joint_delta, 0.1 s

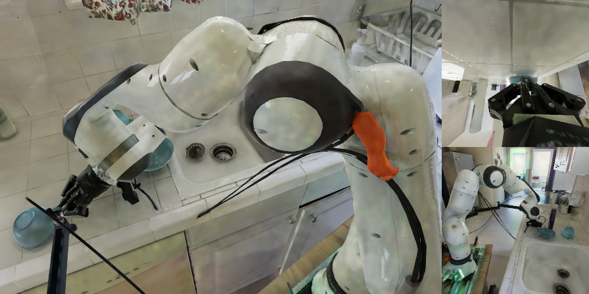R joints 34 26 3 -112 98 146 -129, 527 493 38, 15 82 -56, -99 17 -2, 10. Camera -20 378 659, 58 -41 -71, -58 -81 0

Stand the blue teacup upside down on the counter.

R509514499505469501529527
